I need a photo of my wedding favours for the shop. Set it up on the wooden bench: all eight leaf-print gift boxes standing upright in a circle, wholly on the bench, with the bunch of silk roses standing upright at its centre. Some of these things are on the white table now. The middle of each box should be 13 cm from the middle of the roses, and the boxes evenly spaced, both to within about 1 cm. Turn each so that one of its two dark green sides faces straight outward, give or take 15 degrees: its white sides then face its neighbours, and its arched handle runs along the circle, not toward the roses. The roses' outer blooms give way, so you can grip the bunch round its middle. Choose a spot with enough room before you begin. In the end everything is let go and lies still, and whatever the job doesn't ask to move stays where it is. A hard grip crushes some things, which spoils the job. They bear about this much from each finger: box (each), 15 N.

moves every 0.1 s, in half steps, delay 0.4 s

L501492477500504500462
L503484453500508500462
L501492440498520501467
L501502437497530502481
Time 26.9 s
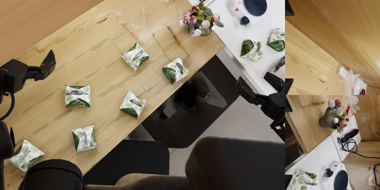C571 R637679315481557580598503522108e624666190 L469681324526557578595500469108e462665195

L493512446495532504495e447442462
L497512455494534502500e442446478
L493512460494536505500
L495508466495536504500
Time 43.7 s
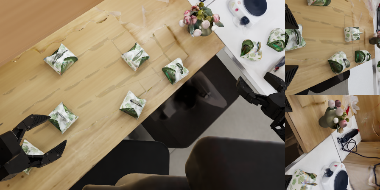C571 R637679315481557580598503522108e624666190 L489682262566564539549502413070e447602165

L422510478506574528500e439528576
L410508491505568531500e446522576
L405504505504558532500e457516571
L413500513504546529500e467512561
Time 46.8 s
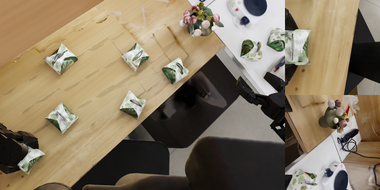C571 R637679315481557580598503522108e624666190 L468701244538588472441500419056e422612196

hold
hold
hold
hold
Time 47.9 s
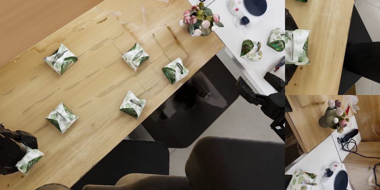C571 R637679315481557580598503522108e624666190 L468698246538588472444499417057e422611196

L492500577503476500500
L495502575501474502500
L502500575500474500500
L508500573500474500500
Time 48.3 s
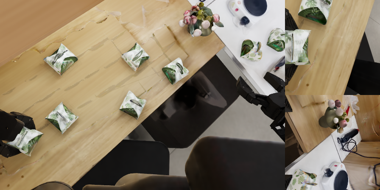C571 R637679315481557580598503522108e624666190 L467698261543588481460499408057e420613201

L511500573503476500500
L521500569503476500500
L528500566500474500500
L542502558500476500500
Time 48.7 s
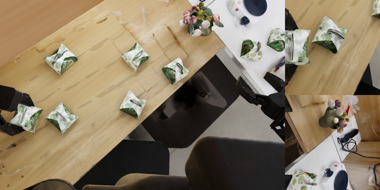C571 R637679315481557580598503522108e624666190 L467698276546588489479499402057e418614208

L549506554501476502500
L543514538500484500500
L533520528502490499500
L515526517501494502500
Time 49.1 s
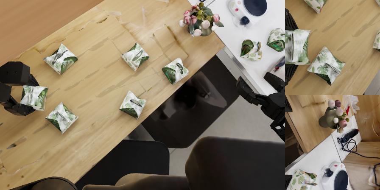C571 R637679315481557580598503522108e624666190 L473699290547588498499499400057e416615216

L504526505
L498520501
L500516500
L500510500500500500514
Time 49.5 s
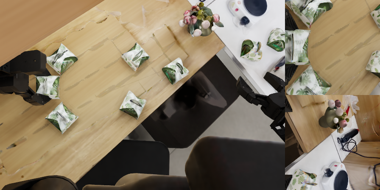C571 R637679315481557580598503522108e624666190 L479703296547588503508499400057e416614223

L500504500500500500514
L498498501500500500511
L498494501
L488472501
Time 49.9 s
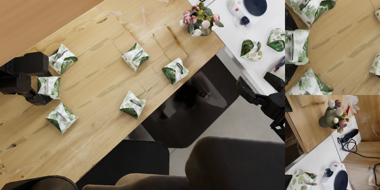C571 R637679315481557580598503522108e624666190 L479705296546588503508499400059e415614225

L478454501
L469440505
L465432506
L462426505
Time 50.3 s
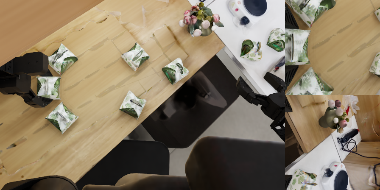C571 R637679315481557580598503522108e624666190 L479703295547588502507498400070e416614223

L460424507
L476454508
L491486509
L500498503
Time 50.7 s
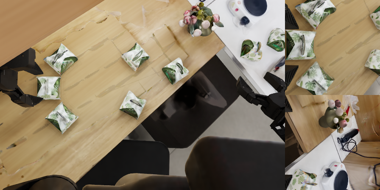C571 R637679315481557580598503522108e624666190 L472690294547588501507498400070e416615216

hold
L501500502e502504499
L506502501500500497500e502508499
L513506501499500496500e504516499
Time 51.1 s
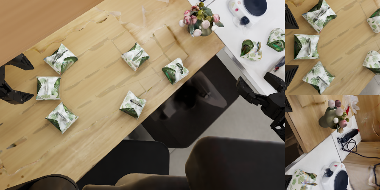C571 R637679315481557580598503522108e624666190 L469685295547588503508499400070e417616213

L520508500498500494500e506524501
L527510500499500491500e507532503
L536512501499502488500e508538504
L544512503499502488500e510544510
L552510504499504488500e512548516
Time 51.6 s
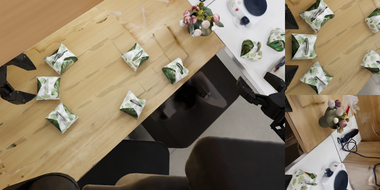C571 R637679315481557580598503522108e624666190 L472686295550587502508498400070e418620213

L564508503498508487500e514552522
L574506506498510487500e515552531
L579504507499512486500e517552537
L584500506501516487500e521550542
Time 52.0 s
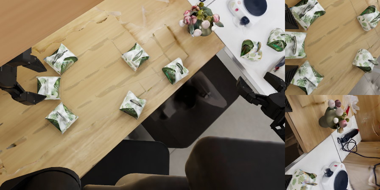C571 R637679315481557580598503522108e624666190 L480688295556583500506496400070e420627215

L585496505501518487500e521548549
L586490507502520489500e523542555
L584490503501522492500e523536560
L580488501503522493500e523530562
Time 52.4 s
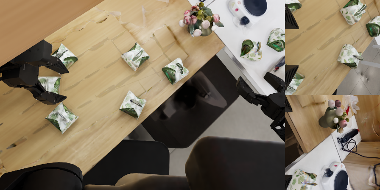C571 R637679315481557580598503522108e624666190 L495689295563577494497495400070e423637222

L573488499504522495500e523524560
L566488496503522498500e522518561
L559488497503522500500e521512559
L549490496504520502500e519506553
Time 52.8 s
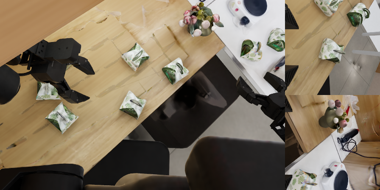C571 R637679315481557580598503522108e624666190 L514687295567573483479497402070e428645234

L539492496504516502500e515502544
L529494496504514502500e513500535
L520496498504510502500e509500526
L512498499e505498516
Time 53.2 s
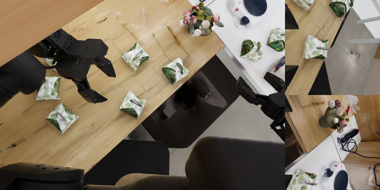C571 R637679315481557580598503522108e624666190 L524685294564573476466498406070e432647244

L504498499e503500508
hold
hold
hold
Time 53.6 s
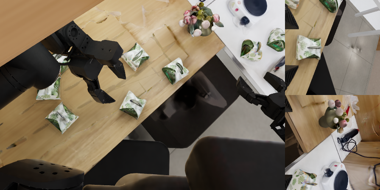C571 R637679315481557580598503522108e624666190 L529684293562574473460500408070e433648249

hold
L515520494500502500500
L532542486500504500500
L540550481
L540550481498504501500
L541550478
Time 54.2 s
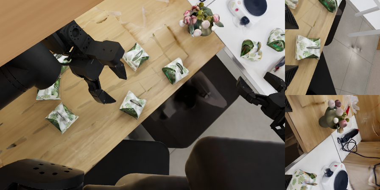C571 R637679315481557580598503522108e624666190 L530685293561574473460500408070e435649249

L542550479
L536546481500502500495
L532542479499502498495
L518524487499500498491
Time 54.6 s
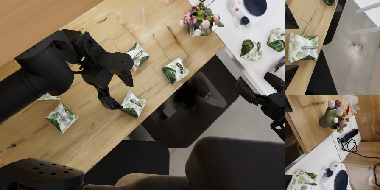C571 R637679315481557580598503522108e624666190 L538696289560575471458499409070e439654250

L510518490498500501491
L513518493500500500491
L511512495500500500491
L502506499500500500491
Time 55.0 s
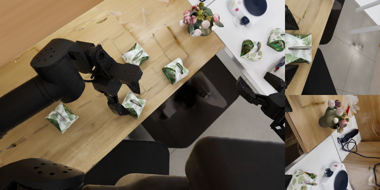C571 R637679315481557580598503522108e624666190 L545703286560574471457500410063e443658249

L499504498500500500491
L499504498498500501491
L500474500498500501495
L499444498500500500495
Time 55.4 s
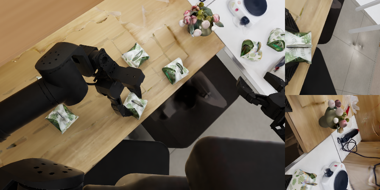C571 R637679315481557580598503522108e624666190 L546705286560574471457500410055e444658249

L501454502502500499495
L500484503502500499506
hold
hold
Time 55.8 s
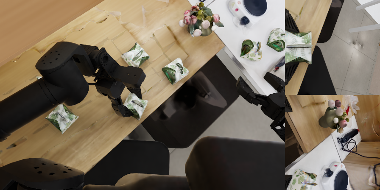C571 R637679315481557580598503522108e624666190 L546700285560574470457499410055e444658250

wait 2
L475500486500488500500
L453500472500478500500
L442502461498474501500
L445500461498474501500
L447500464498476501500
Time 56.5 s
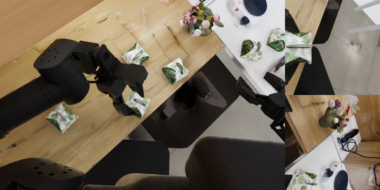C571 R637679315481557580598503522108e624666190 L545698285562574473460500408055e440655247

L452500468500478500500
L458502469500482500500
L462502471498484501500
L461502474498484501500
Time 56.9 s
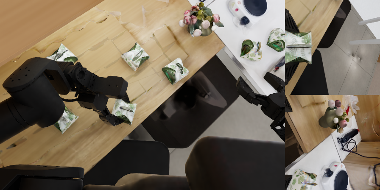C571 R637679315481557580598503522108e624666190 L532697278566574487480500402055e428644231

L460502472498482501500
L456506470498480501500
L452510468500478500500
L457518472498482501500
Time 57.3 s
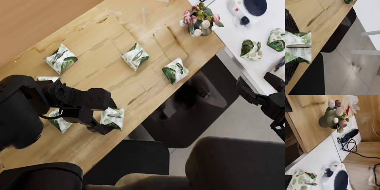C571 R637679315481557580598503522108e624666190 L525698273567574494491500400055e423636218

L467524475498486501500
L481526487498494501500
L491526494
L498520501
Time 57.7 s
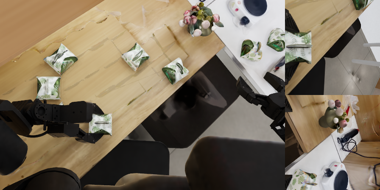C571 R637679315481557580598503522108e624666190 L517699268567574503505500400055e425631201

L501516502
L501508502502500499515
L498504501500500500515
L497498502500498500512
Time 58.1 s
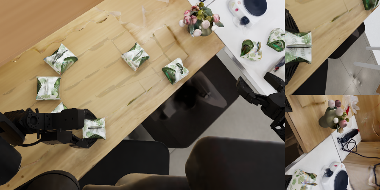C571 R637679315481557580598503522108e624666190 L514704266567574504508499400055e427630196

L498494501500500500505
L486468498
L473444497
L463428500
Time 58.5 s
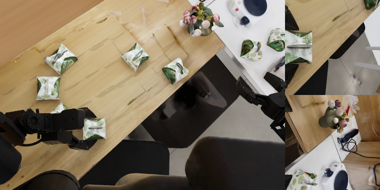C571 R637679315481557580598503522108e624666190 L514705266567574505508500400068e427630195

L456420500
L448418500
L444420501
L437424501
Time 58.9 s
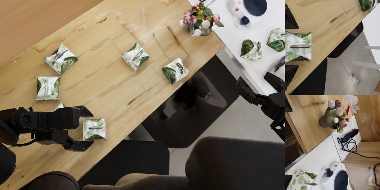C571 R637679315481557580598503522108e624666190 L509693265567574504507498400070e430627189

L431428501
L456460505
L484490509
hold
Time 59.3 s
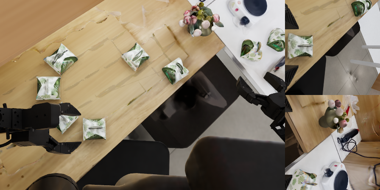C571 R637679315481557580598503522108e624666190 L499678264568574503507498400070e434626182

hold
hold
R500500500500500497462
R500498500503500493462
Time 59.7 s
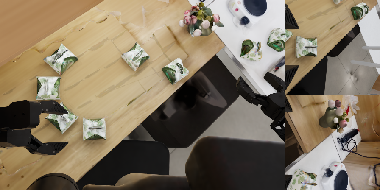C571 R637679315481557580598503522108e624666190 L494673264567574504507499400070e436625179

R499498498501500494467
R499500498499500498482e511494495
Re509496496
hold
hold
